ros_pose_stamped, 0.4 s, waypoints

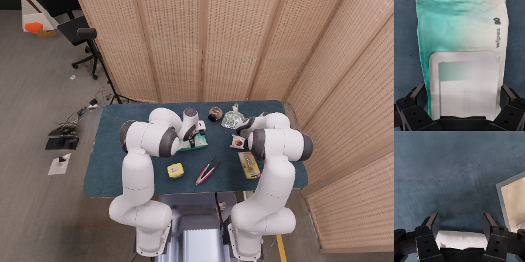R 526 -311 26, 3 11 -99, -98 21 -1, 52. L 518 73 33, 1 0 -100, -97 -26 -1, 79. Camera -147 33 1242, 53 0 -85, 4 -100 2
right_pose: {position: {x: 0.5261, y: -0.3110, z: 0.0261}, orientation: {x: -0.628, y: 0.776, z: 0.033, w: 0.049}}
right_gripper: {position: 0.0517}
left_pose: {position: {x: 0.5180, y: 0.0730, z: 0.0330}, orientation: {x: -0.792, y: 0.610, z: -0.005, w: 0.001}}
left_gripper: {position: 0.0793}

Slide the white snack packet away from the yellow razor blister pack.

right_pose: {position: {x: 0.5455, y: -0.2612, z: 0.0222}, orientation: {x: -0.688, y: 0.724, z: 0.036, w: 0.037}}
right_gripper: {position: 0.0520}
left_pose: {position: {x: 0.5159, y: 0.0739, z: 0.0672}, orientation: {x: -0.790, y: 0.614, z: -0.001, w: -0.002}}
left_gripper: {position: 0.0394}
